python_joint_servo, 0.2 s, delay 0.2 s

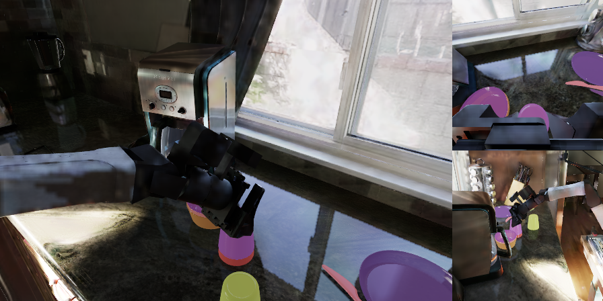R joints -12 123 108 -24 0 0, 564 -125 79, 76 -17 -63, -22 -98 0, 61. Camera 217 -389 480, 67 57 -47, 65 -76 0
arm.servo_j([-0.217, 2.142, 1.878, -0.413, 0.003, -0.003])
arm.gripper.move(0.061)

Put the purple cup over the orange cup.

arm.servo_j([-0.218, 2.134, 1.851, -0.385, 0.002, -0.003])
arm.gripper.move(0.074)
